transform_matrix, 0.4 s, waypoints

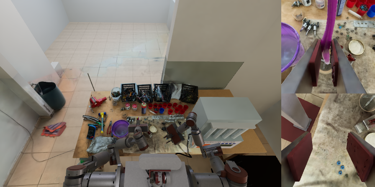R 347 -153 200, -10 45 -89, 92 39 10, 40. L 451 88 265, 63 0 -78, 5 -100 4, 10. Camera -76 77 1323, 64 0 -77, 1 -100 1
right matrix: -0.390 0.916 -0.096 0.347 0.805 0.389 0.448 -0.153 0.448 0.098 -0.889 0.200; gripper: 0.040
left matrix: 0.777 0.049 0.627 0.451 0.062 -0.998 0.000 0.088 0.626 0.039 -0.779 0.265; gripper: 0.010

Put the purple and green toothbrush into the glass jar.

right matrix: -0.391 0.915 -0.100 0.345 0.803 0.392 0.449 -0.153 0.450 0.096 -0.888 0.198; gripper: 0.039
left matrix: 0.761 0.005 0.648 0.452 0.001 -1.000 0.007 0.089 0.648 -0.005 -0.761 0.233; gripper: 0.000
